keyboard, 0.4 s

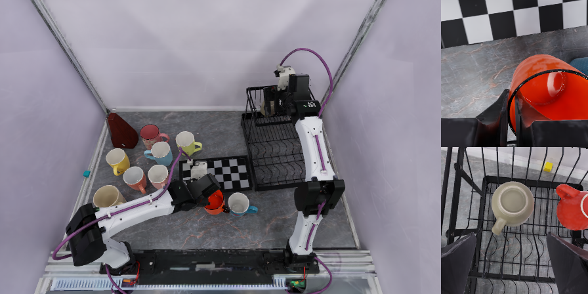R 216 688 626, -17 58 80, 98 -1 22, 82. L -71 863 312, 10 84 54, 99 -9 -4, 6. Camera 981, 0 85 53, 100 0 0

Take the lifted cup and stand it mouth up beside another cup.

R> x1 L> a4 f5 s2 k1 j1 x6
